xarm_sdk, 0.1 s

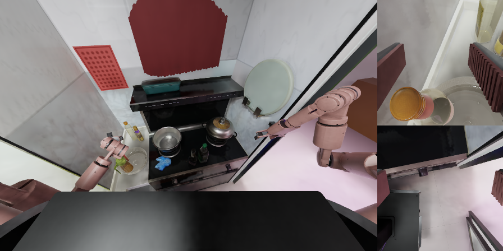R 436 -438 397, 30 0 -95, 4 -100 1, 81. L 509 542 279, 53 51 -68, 57 -81 -16, 55. Base. Camera 59 -1 903, 69 0 -72, 0 -100 0
right.set_servo_cartesian([436.3, -437.8, 396.8, 179.5, -17.5, 2.2])
right.set_gripper_position(850)
left.set_servo_cartesian([509.1, 541.8, 278.7, -166.7, -45.5, 25.7])
left.set_gripper_position(573)
base.move(0.0, 0.0, 0.0)

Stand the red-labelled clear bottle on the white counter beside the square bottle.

right.set_servo_cartesian([436.3, -437.8, 396.8, 179.5, -17.5, 2.3])
left.set_servo_cartesian([467.9, 529.9, 282.9, -173.6, -46.1, 35.2])
left.set_gripper_position(579)
base.move(-0.1, 0.0, 0.0)
